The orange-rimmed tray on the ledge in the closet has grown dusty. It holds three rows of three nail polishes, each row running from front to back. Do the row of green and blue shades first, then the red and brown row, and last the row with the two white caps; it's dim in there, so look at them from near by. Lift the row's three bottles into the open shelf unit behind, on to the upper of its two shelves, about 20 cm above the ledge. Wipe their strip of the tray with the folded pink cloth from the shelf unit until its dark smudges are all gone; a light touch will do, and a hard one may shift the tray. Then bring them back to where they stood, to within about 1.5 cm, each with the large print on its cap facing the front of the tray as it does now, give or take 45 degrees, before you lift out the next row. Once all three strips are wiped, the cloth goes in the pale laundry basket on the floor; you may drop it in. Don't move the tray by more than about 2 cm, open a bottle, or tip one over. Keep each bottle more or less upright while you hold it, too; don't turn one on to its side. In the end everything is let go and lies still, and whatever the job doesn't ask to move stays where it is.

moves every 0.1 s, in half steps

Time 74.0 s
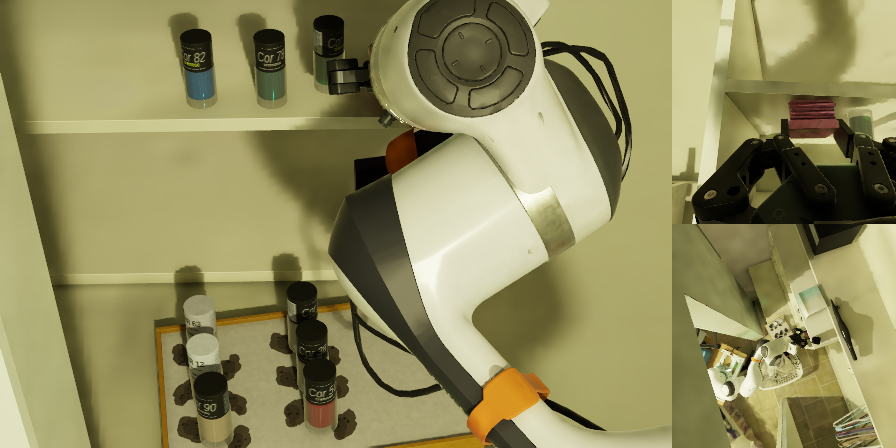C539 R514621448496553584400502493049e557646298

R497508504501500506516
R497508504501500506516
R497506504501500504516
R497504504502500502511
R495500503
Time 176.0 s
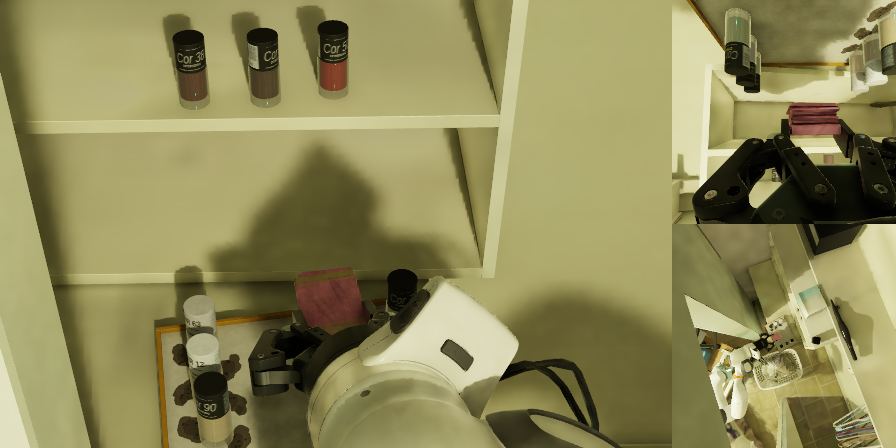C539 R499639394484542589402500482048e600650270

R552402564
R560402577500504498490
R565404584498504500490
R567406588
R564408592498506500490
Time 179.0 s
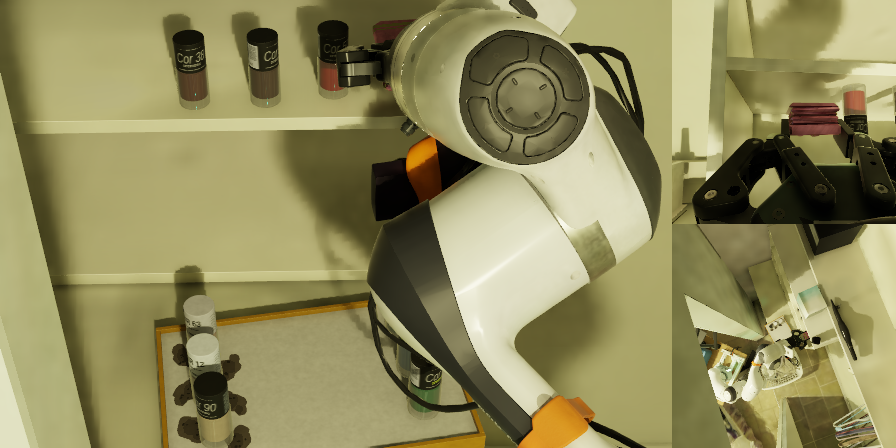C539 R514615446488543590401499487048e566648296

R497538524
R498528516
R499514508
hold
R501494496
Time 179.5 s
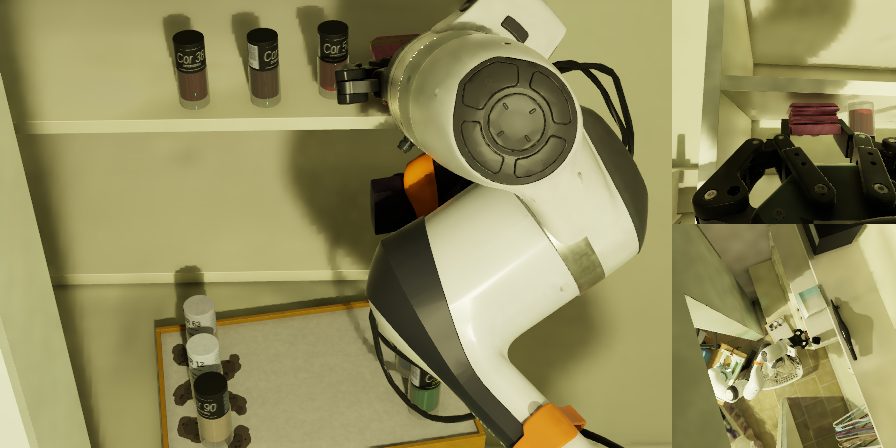C539 R514620450488542590401501487048e566651298

R501492496
R501492496
R501494496
R501496496
hold
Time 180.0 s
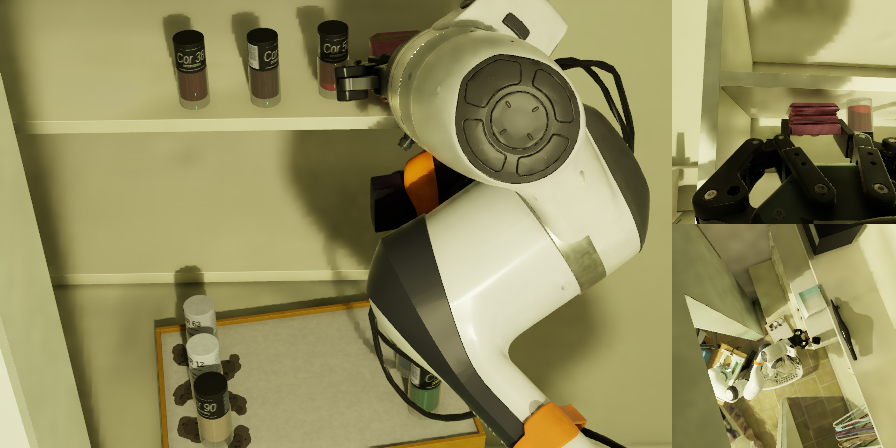C539 R514619449488542590401500486048e566651298

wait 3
R502508498
R502514498
R502520498
R502526498
R502524498
R502520498
R503516496
R501516496
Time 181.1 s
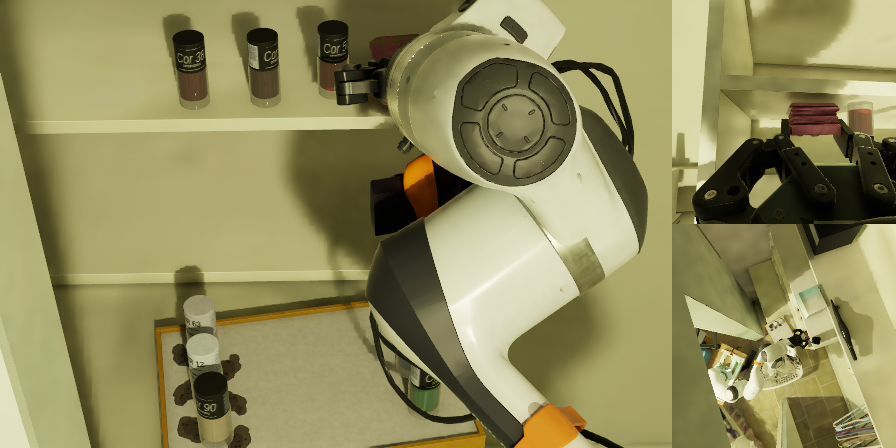C539 R514620449488542590401501487048e566651298

R501516496500500502517
R500514498500500502517
R500512498500500502517
R500510500499502504511
R498506500
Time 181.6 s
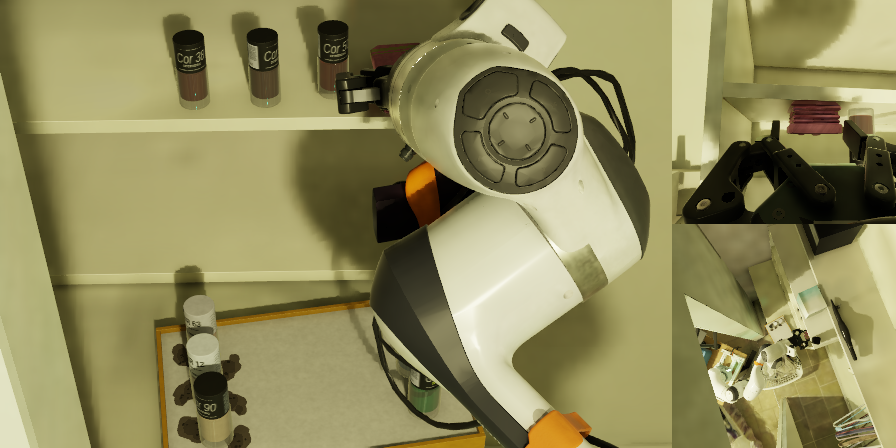C539 R514622449489543590401501487065e567651298

hold
hold
hold
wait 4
R502492486
R504486470
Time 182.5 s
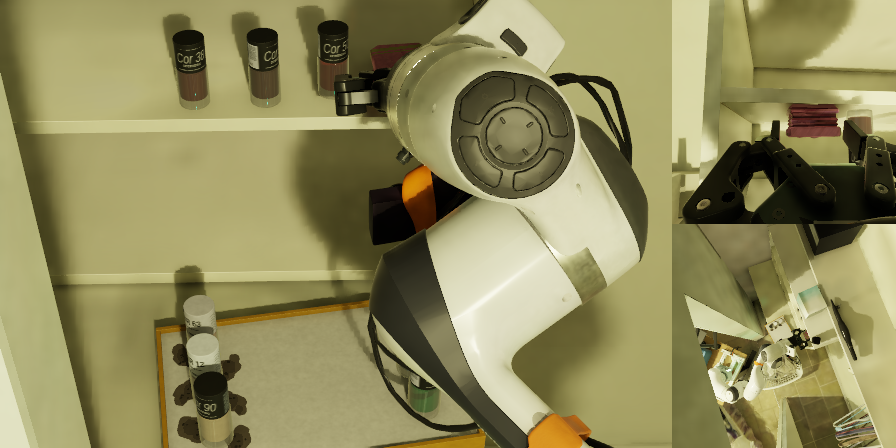C539 R514622449488543590401500487065e568651297

R508478443
R511472419
R512478427
R495484431499498496500
R474488438495496495500
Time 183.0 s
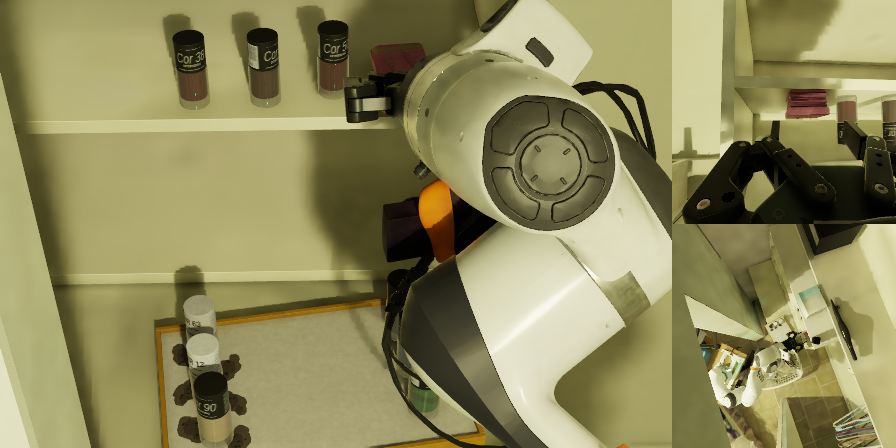C539 R515617439486539591401499485065e576650292

R442492456494492497491
R421490473492490497491
R429492486492492497494
R424490496492490497495
R425486502494490497495
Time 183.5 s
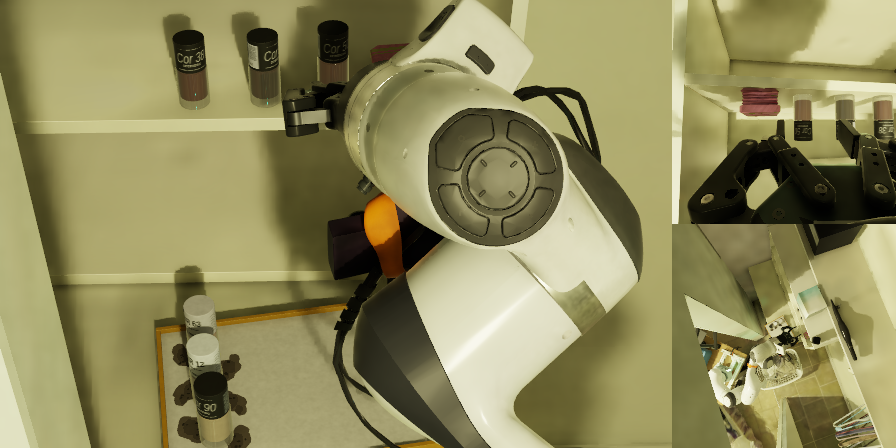C539 R501616435480539590402499478053e574649293

R437484505494492497495
R444486512495492495500
R453486516495492493500
R461486517495494493500
R468486516495494493500
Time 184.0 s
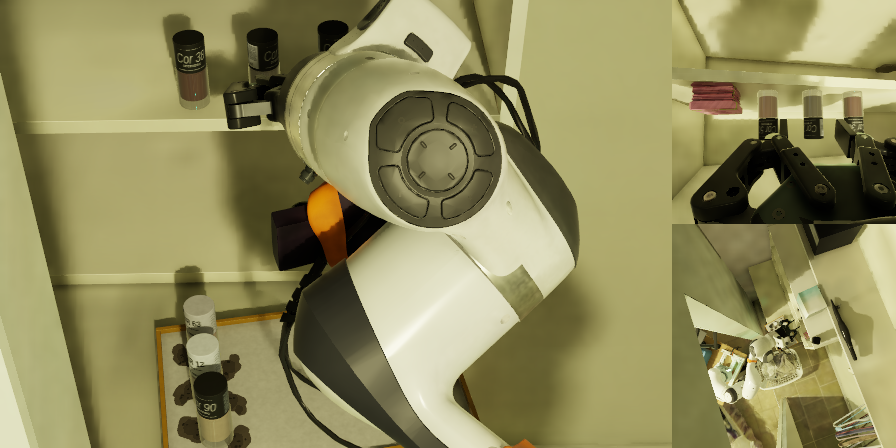C539 R490615436475540588404498474051e567650297

R474488515495494493500
R486488510495496493500
R492492513497498494500
R496494516497498494500
R498496518497498494500
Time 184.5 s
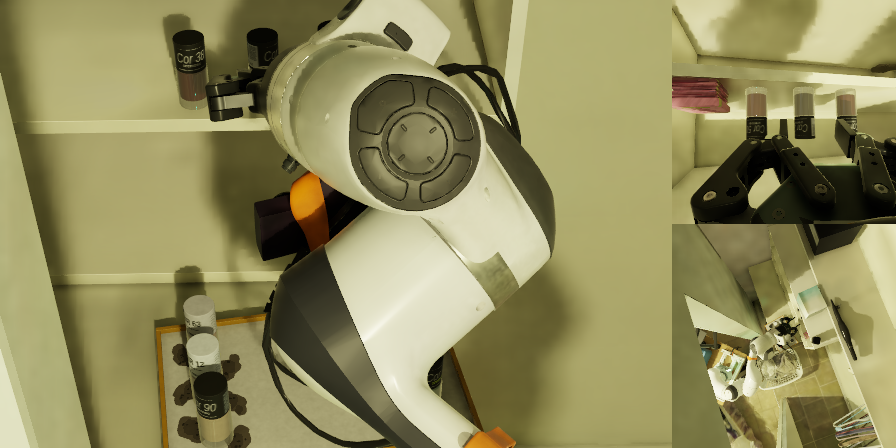C539 R486615438474540588404498472051e563650298

R495494520497498494500
R493494519497498494500
R494492515497498494500
R497492510497498494500
R499492506497498494500
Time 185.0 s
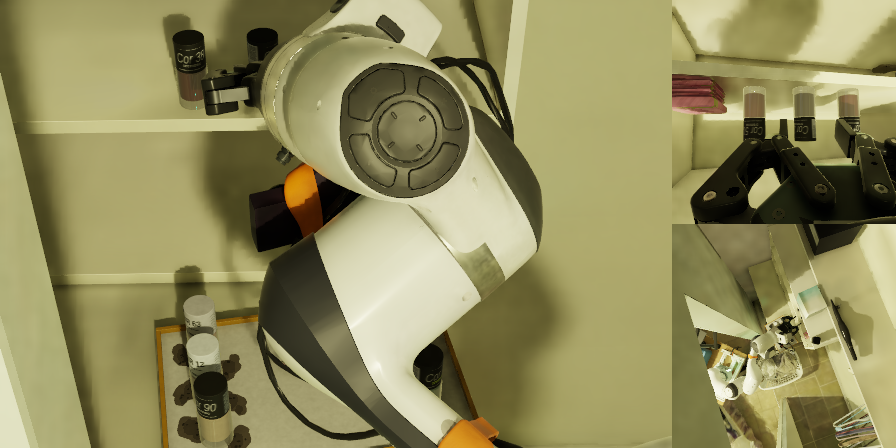C539 R485615440474541588404498472051e559650299

R501492504497498494500
R502494502497498494500
R500494502497498494500
R500494502
hold
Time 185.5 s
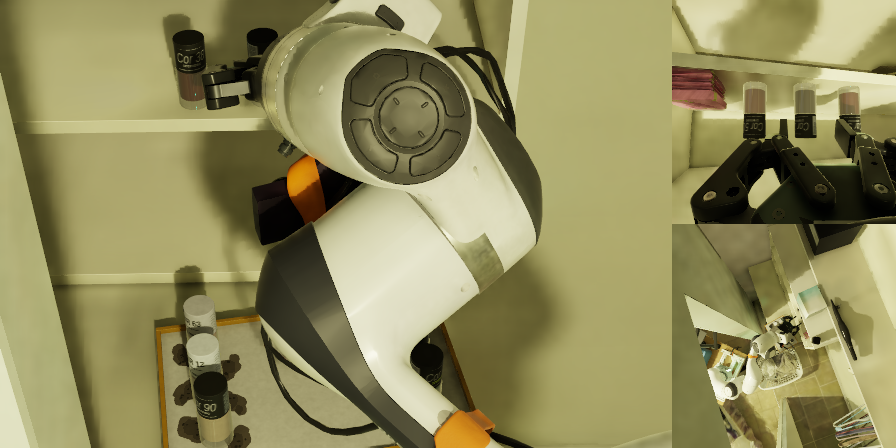C539 R485614441474542587404500471051e558649299

hold
R502504500
R502508500
R500508500
R500506498
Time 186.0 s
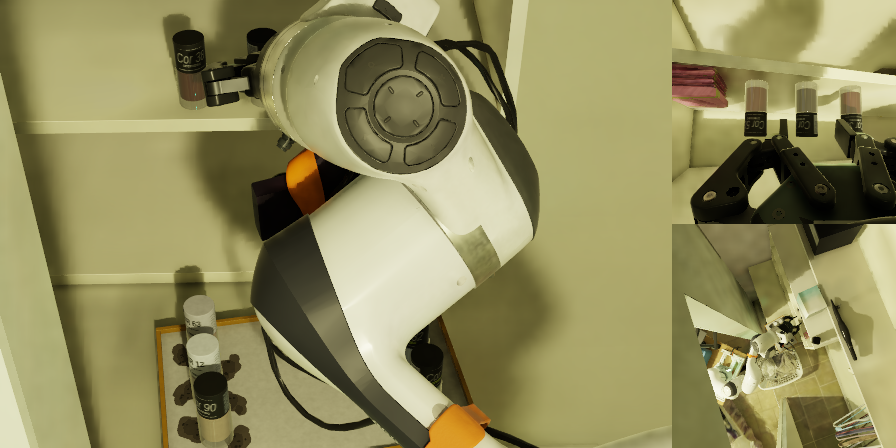C539 R486614441475543587404501472051e557648299

R498504498
hold
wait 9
R498502512
R495504524
R488504541
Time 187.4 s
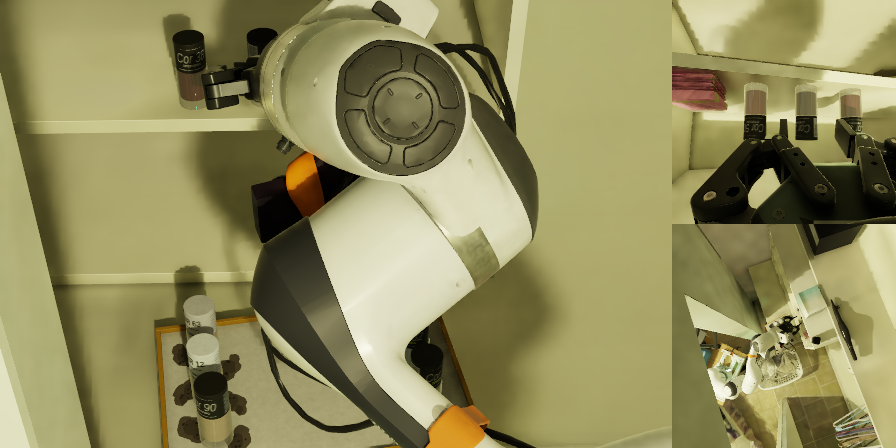C539 R486615441475543587404500472051e556649300

R484504558
R481502562
R482500560
R488496545
R496492532
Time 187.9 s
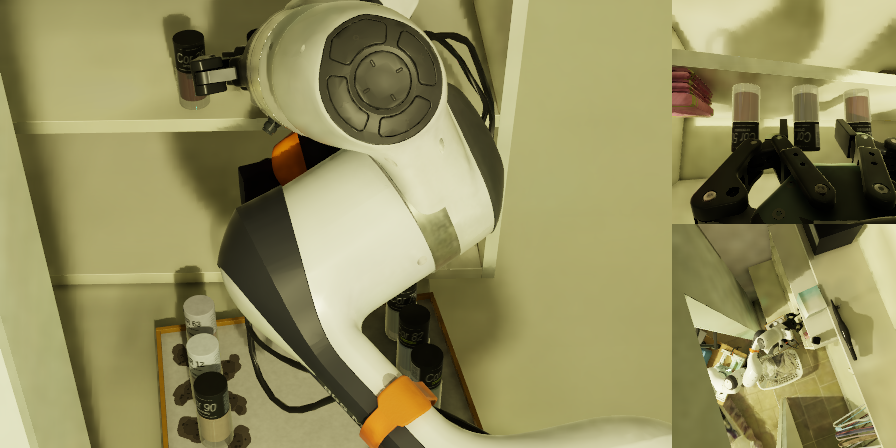C539 R482617448474545585404499471051e545650302

R503490523506502499500
R505490519506502499500
R504490517506502499500
R502492514506500499500
R498494512506500499460
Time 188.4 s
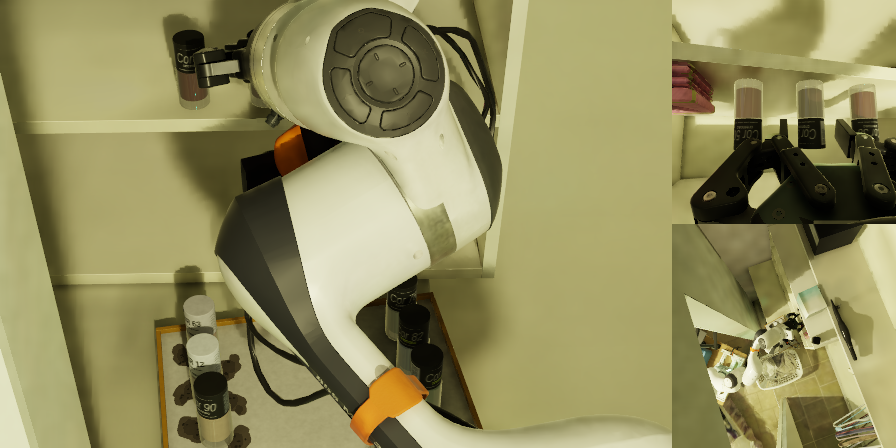C539 R483616450474544586404499471049e542650302

R499496508504500499460
R499498506504500499460
R500498502502500498461
R500500500500500500470
R500500500500500500473
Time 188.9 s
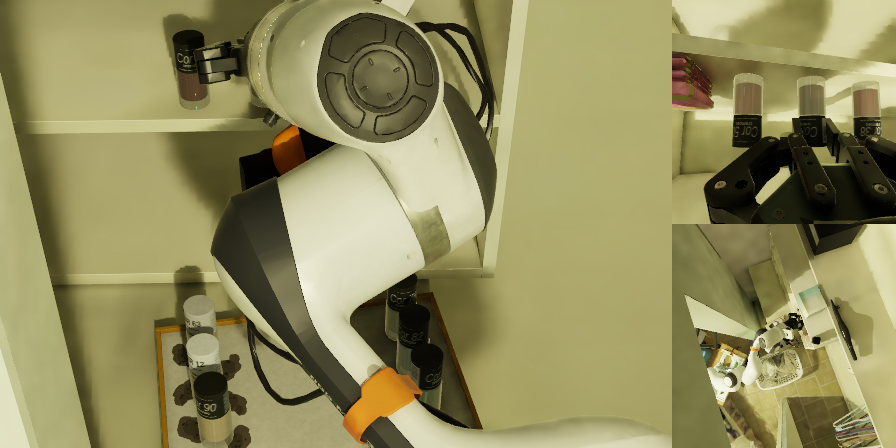C539 R483615451474542587404500471027e541650302

R500500500500500500473
R500500498500500500473
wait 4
R501486492
R504470486
R512452459
R519438434
R528452411
R535476396494504499490
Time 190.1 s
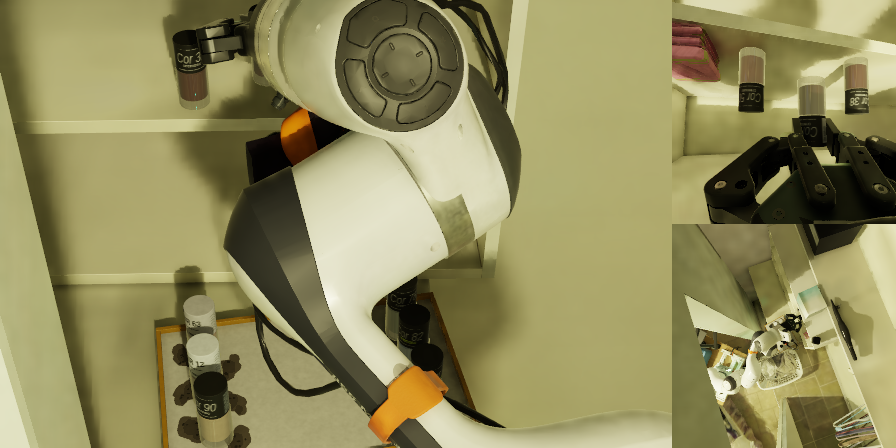C539 R485606444473539588405501470027e547648300

R536502388492504499490
R525518409492504499490
R521542410492506499490
R515556407492508501490
R516566399492510501490
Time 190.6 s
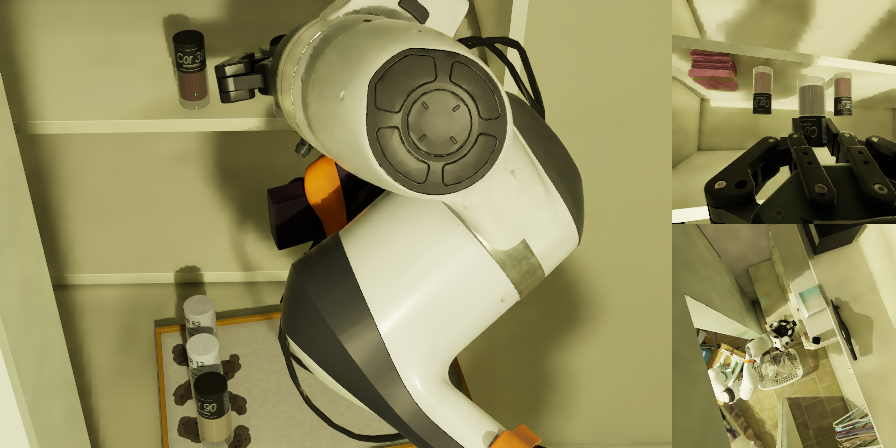C539 R489608431475540588404501472027e567646294

R515552417492508501490
R516564429494512501490
R512574439496514501490
R508588443496516501490
R508572455498514502490
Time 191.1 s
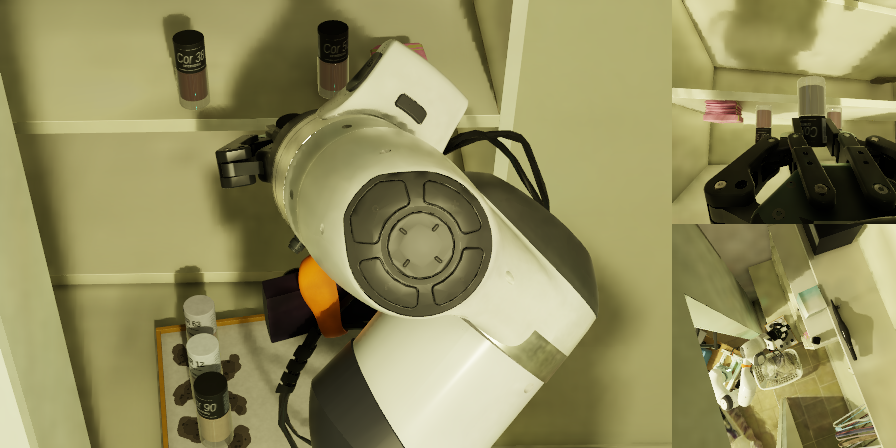C539 R490620421479541589403501476027e578646288

R509576465498514502490
R512582473498512502490
R509588477497512504490
R508594483499510504490
R506594489499508504490
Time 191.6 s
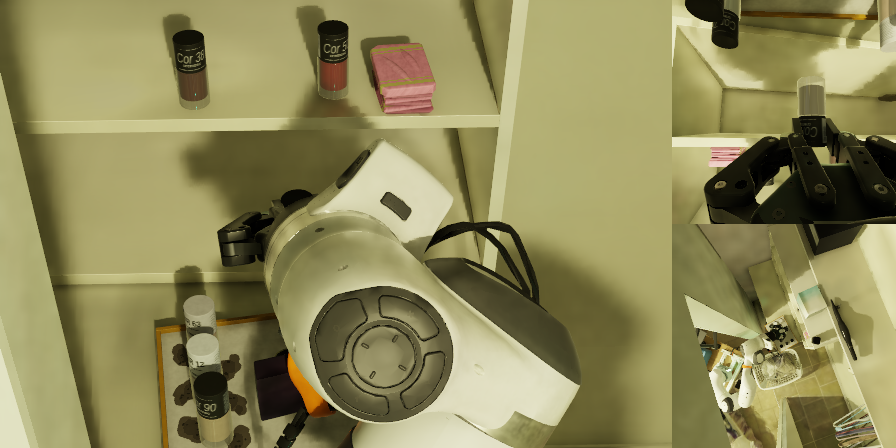C539 R491637419484543589402502482027e584649286

R503584492501506504490
R501572496501504504490
R501556496503502506490
R501544496503502506490
R503532496503502506490
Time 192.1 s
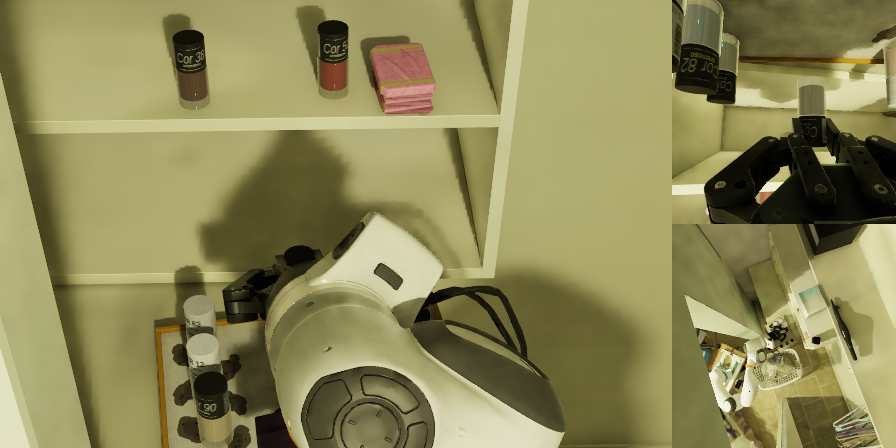C539 R491651420485543589402502483027e586653287

R503524494503502505490
R501514494
R501510492
R501508492501502506490
R501508494501502506490
